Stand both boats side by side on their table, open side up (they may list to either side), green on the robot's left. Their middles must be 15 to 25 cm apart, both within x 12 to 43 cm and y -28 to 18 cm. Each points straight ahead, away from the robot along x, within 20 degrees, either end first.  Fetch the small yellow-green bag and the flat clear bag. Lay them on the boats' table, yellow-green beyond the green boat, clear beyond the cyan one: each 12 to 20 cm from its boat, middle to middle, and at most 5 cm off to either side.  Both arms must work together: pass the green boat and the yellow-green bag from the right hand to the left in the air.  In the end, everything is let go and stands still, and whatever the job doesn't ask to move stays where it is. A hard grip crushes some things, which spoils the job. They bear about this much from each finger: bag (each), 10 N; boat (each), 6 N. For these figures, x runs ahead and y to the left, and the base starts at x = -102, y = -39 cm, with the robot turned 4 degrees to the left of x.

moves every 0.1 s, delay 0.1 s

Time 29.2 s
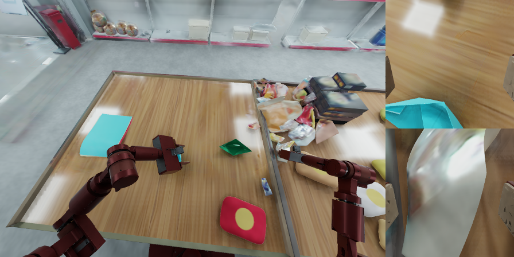C558 R629673318514585550597499475065e612632213 L489643304560575528531510405070e402626242 E500558

R503502497
R504503497
R504503497
R503503497
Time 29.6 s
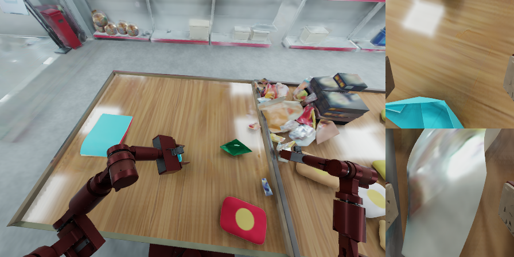C558 R630673318514585550597499475065e613631212 L489643304560575528531510405070e402626242 E500558

R503502497
R503502497
R504503497
R504503497
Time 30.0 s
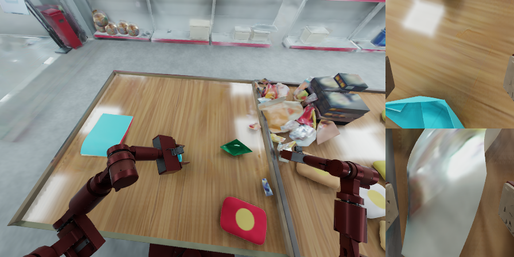C558 R635673318514585550597499475065e618631212 L493643304560575528531510405070e406626242 E500558

R504503497
R503503496
R502502496
R502503497
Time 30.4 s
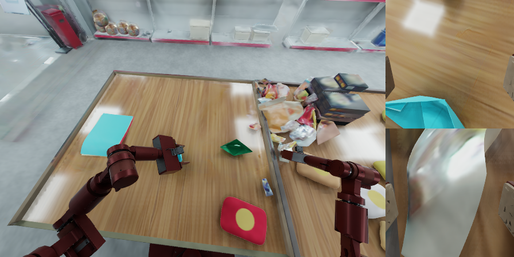C558 R636673318514585551597499475065e618631212 L493643304560575528531510405070e406626242 E500558

R502503497
R502503497
R502503497
R502502496
R502502497
R502503497
R502503497
R499499497
R497494497
R495494496499504500500
R494495495499509500500
R495497497499507500500
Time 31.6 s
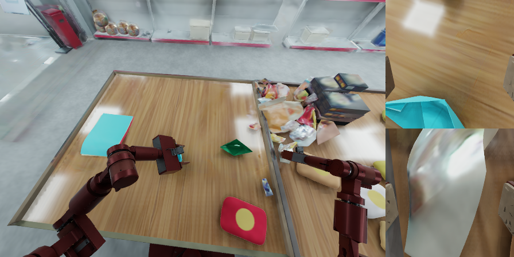C558 R635672315517586548596497471065e616631213 L493643304560575528531510405070e406626242 E500558

R497499499500504500500
R499500499500503500500
R499500498500503500500
R498499498500503500500
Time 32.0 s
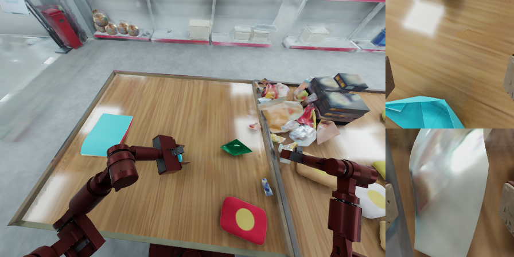C558 R633671315520586546593497464065e613632214 L493643304560575528531510405070e406626242 E500558

R499500498
hold
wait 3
R500504499500502500500
R501507498
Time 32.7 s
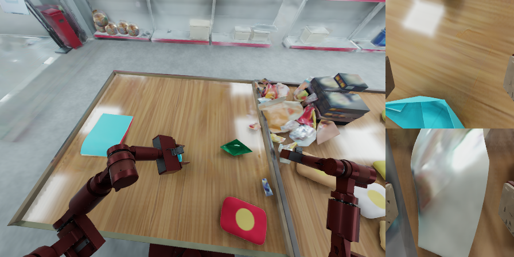C558 R633671314521586546592497462065e612632214 L493643304560575528531510405070e406626242 E500558

R501508498499501500500
R501506499
R500505499500501500500
R500505499
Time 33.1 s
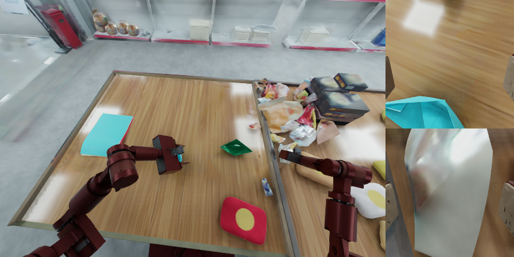C558 R633674314522587545592497460065e611633213 L493643304560575528531510405070e406626242 E500558

R500505499
R501505499500501500500
R501505499
R501504499
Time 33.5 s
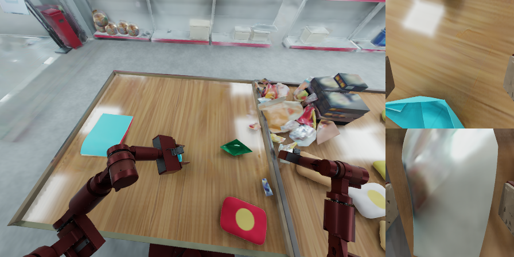C558 R633675314523586545591497459065e610633213 L493643304560575528531510405070e406626242 E500558

R500503499
R500503499
R500504499
R500503499
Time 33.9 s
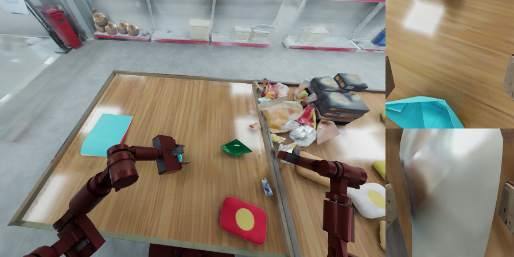C558 R633677314523586545591497459065e610633212 L493643304560575528531510405070e406626242 E500558

R501503499
R501503499
R500503499
R500503500500501500500
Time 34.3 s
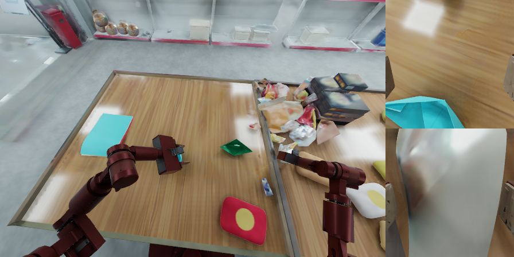C558 R633678314523586545591497459065e610633212 L493643304560575528531510405070e406626242 E500558

R500503500
R500502499
R500502499
R501503499
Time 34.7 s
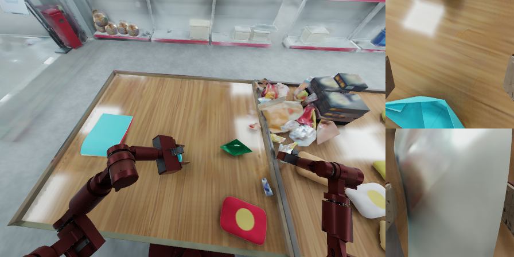C558 R633679314523586545591497459065e610633212 L493643304560575528531510405070e406626242 E500558

R501503499
R500502499
hold
hold
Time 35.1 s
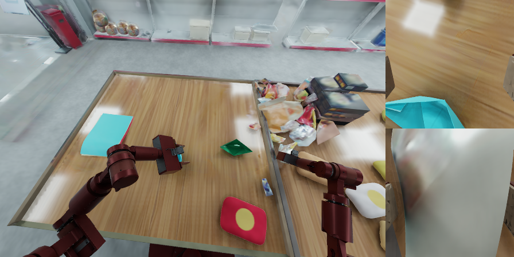C558 R633679314523586545591497459065e610633212 L493643304560575528531510405070e406626242 E500558

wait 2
R500501500499500500484
R500501500499500500484
R500501499500500500494
hold
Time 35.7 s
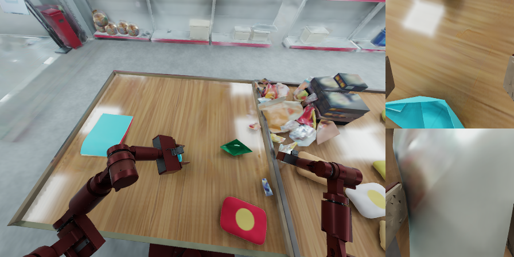C558 R633680314523587544591497459052e610633212 L493643304560575528531510405070e406626242 E500558

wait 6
R501491500
R501481500
R499473500
R498467500500498500500
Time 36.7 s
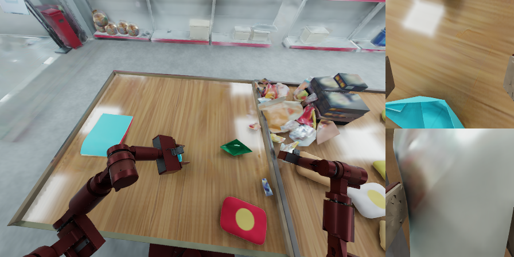C558 R633674313523587544591497458052e610633213 L493643304560575528531510405070e406626242 E500558

R495461503500494500500
R492458504500493500500
R489458506501490499500
R486458506500487500500
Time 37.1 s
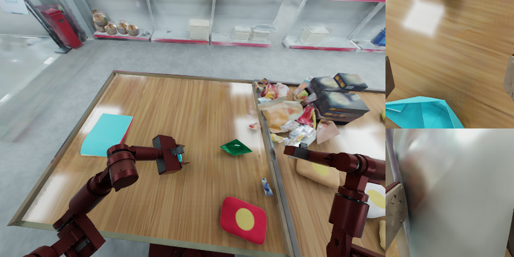C558 R630657315519587546594497467052e614631220 L493643304560575528531510405070e406626242 E500558

R487463506500488500500
R489468506501490500500
R492479503500493500500
R495486502500495500500
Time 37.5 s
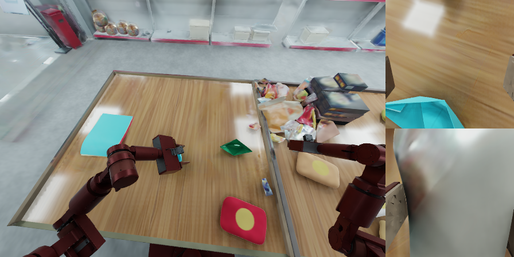C558 R624642317511587548599497484052e618629230 L493643304560575528531510405070e406626242 E500558

R499493501
hold
hold
hold
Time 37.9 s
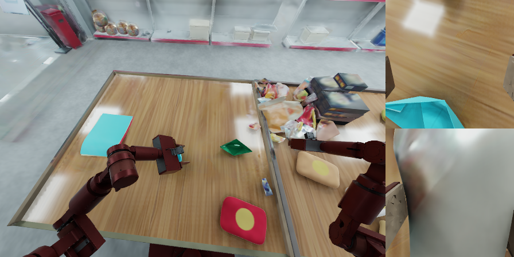C558 R623640317509587549599497487052e619628233 L493643304560575528531510405070e406626242 E500558

R497503503e498501501
R490507510500497501500e494501504
R480513519499493502500e489501509
R470518527499490503500e484501513
R459522533500488504500e479501515
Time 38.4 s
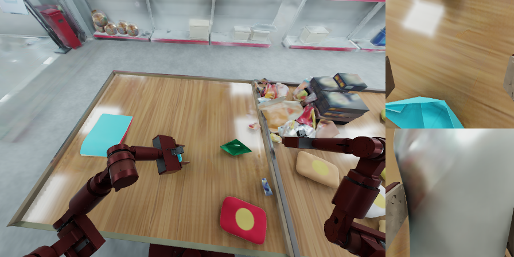C558 R617644323504587548600499494052e615628235 L493643304560575528531510405070e406626242 E500558

R448525537500485505500e475500518
R440527539500483504500e472498521
R432527538500482503500e470496522
R425527535501481503500e469494522
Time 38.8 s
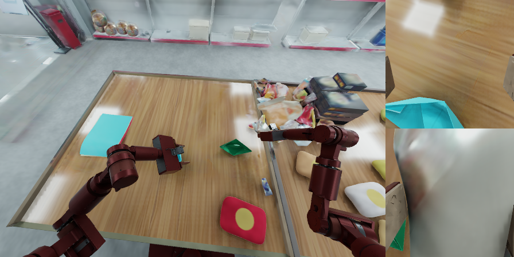C558 R589656339487587547598505519052e600628243 L489643304560575528531510405070e402626242 E500558

R421527531502481502500e468493520
R420525525502481500500e468491520
R422522519503482499500e470490519
R427520514503483499500e472489516
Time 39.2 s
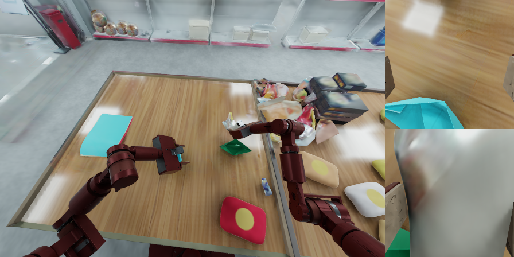C558 R555667350472586543588505546052e586625251 L489643304560575528531510405070e402626242 E500558

R435518508502484498500e474489515
R444514505503486498500e477490512
R456511502503489498500e482492508
R468508500502492498500e487494506
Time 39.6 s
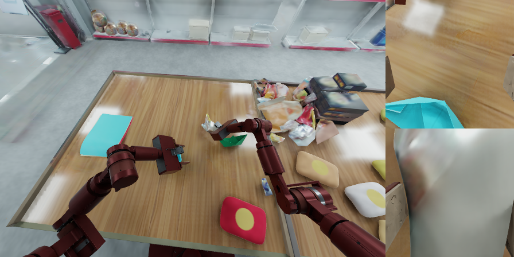C558 R528675353465585540575500566052e576621256 L489643304560575528531510405070e402626242 E500558

R482504500501496499500e493496504
R494502500e498499502
hold
hold
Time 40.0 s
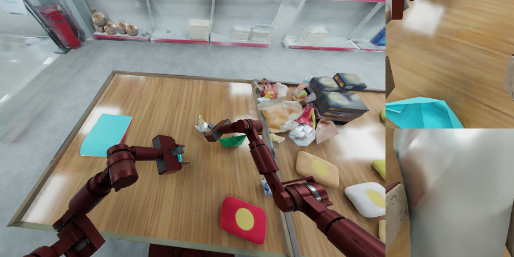C558 R521676353464585539571498570052e573619258 L489643304560575528531510405070e402626242 E500558

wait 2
R500506500
R500511500498500501500
R500509500
R500504500
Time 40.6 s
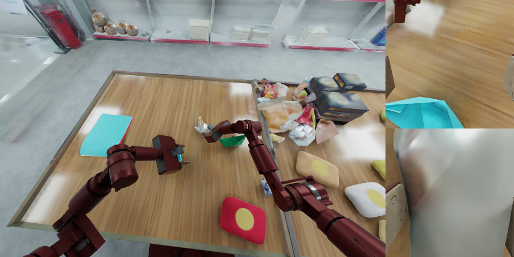C558 R521679353464585537572500570052e573619258 L489643304560575528531510405070e402626242 E500558

R500502499500500500514
R500502500500500500514
hold
hold
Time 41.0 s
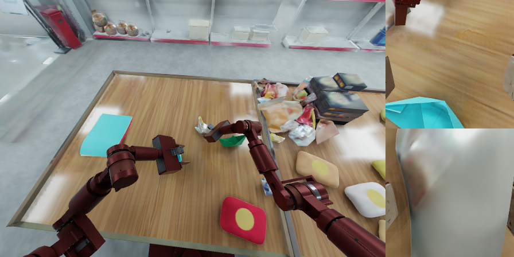C558 R521680353464585538572500570066e573619258 L489643304560575528531510405070e402626242 E500558

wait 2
R503492497
R505484494
R506478493
R506473493
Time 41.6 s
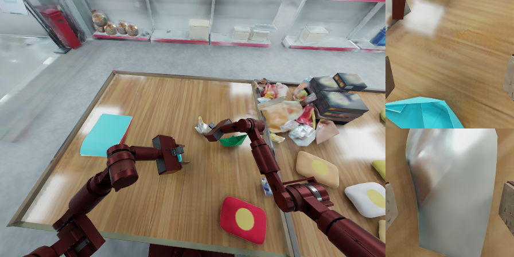C558 R522674352463585538571500570066e574619257 L489643304560575528531510405070e402626242 E500558

R510469493501497498500e498501497
R515466494502495497500e500500499
R518471495502495498500
R521477496502494497500
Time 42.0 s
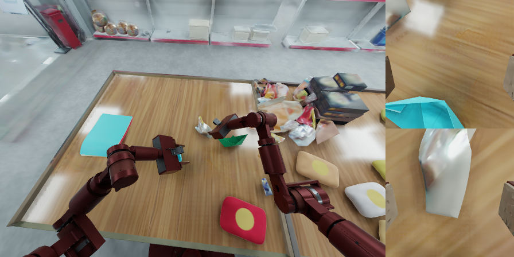C558 R528660349464585538568496573066e575620257 L489643304560575528531510405070e402626242 E500558

R517485498502495497500
R512491499501497498500
R506496499
Re496500498
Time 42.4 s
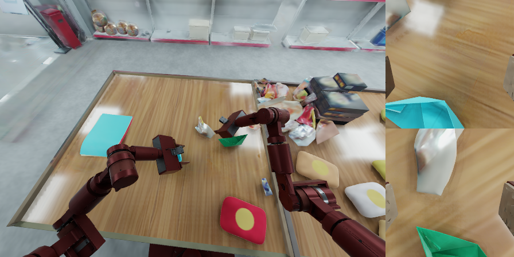C558 R534654348465586537563492577066e579620258 L489643304560575528531510405070e402626242 E500558

Re495501497
hold
hold
hold
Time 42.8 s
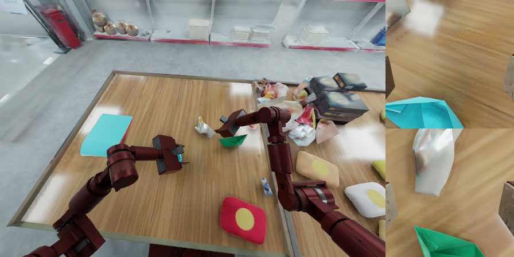C558 R535653349464586538563492577066e578620258 L489643304560575528531510405070e402626242 E500558

R505502500e501501499
R519505503e506501500
R536508505499499498500e511501501
R553510506499499497500e515500502
R566511505499499498500e519500502
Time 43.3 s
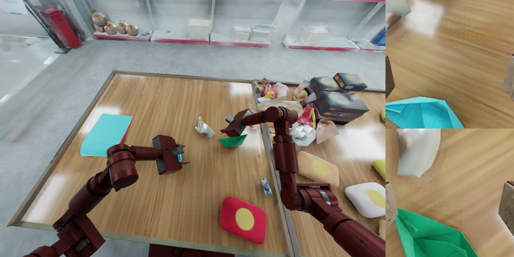C558 R550655351466586537561491578066e586620258 L493643304560575528531510405070e406626242 E500558

R575512501498499498500e523500502
R582512497498499498500e527499502
R585511493499498499500e528499501
R584509488500498499500e529498500
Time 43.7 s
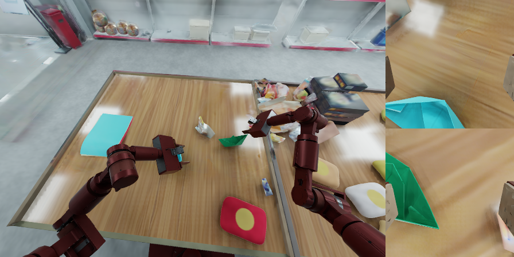C558 R584660351467588534558490581066e596619259 L493643304560575528531510405070e406626242 E500558

R581506484501498499500e530498498
R575504481502498500500e529497498
R567502480502498501500e526497497
R557501480502498501500e524496497
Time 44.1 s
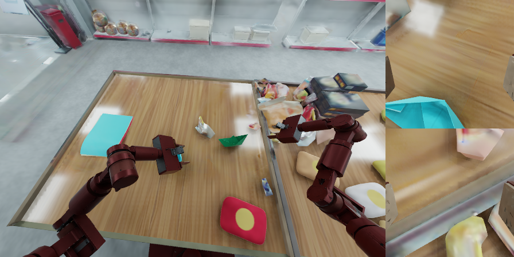C558 R618662345466587535554488583066e608618259 L493643304560575528531510405070e406626242 E500558

R546500483503499501500e519497497
R533499486503499500500e514498497
R518500491e508499498
R507501497e503499500
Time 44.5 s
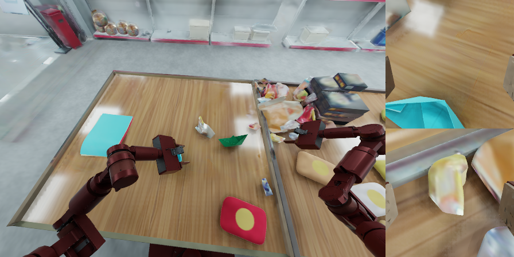C558 R635661338465586538552484584066e616617258 L493643304560575528531510405070e406626242 E500558

hold
hold
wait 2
R500507500
R499512502500501501500
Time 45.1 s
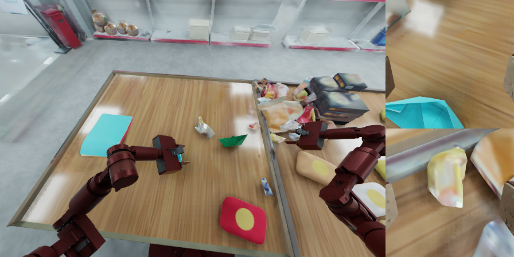C558 R636662338465586538552485584066e616617258 L493643304560575528531510405070e406626242 E500558

R499512502
R500512502
R500513502
R499512501
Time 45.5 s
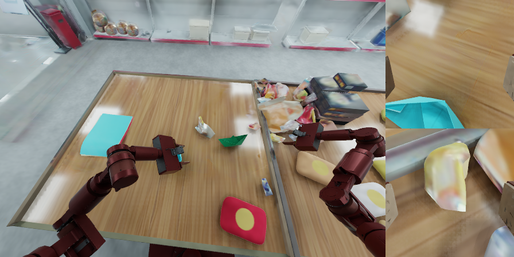C558 R636667339464585538553485583066e616617257 L493643304560575528531510405070e406626242 E500558

R499507500
R500507501e505502495
R499509502e506502495
R500509502
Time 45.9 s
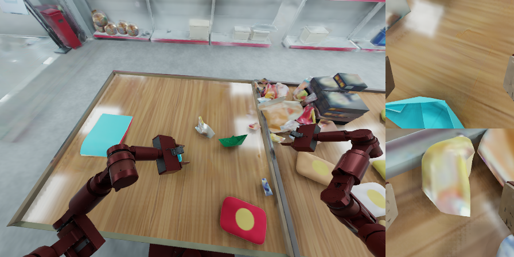C558 R636671340464585538553485584066e617617256 L493643304560575528531510405070e406626242 E500558

R499508502
R499505501
R499504501
R499505501
